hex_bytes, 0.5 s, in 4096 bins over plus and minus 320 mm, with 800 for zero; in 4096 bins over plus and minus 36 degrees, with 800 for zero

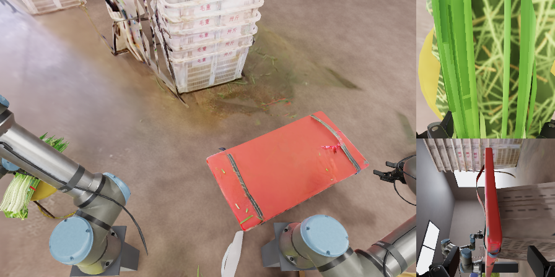R 842 986 478, -93 0 38, 1 100 0, 88. L -811 1035 435, 0 100 0, 99 0 -12, 88. Camera 970, 2 84 54, 100 -3 0

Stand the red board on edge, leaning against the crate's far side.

8008008008008008000008027F7754800800800001
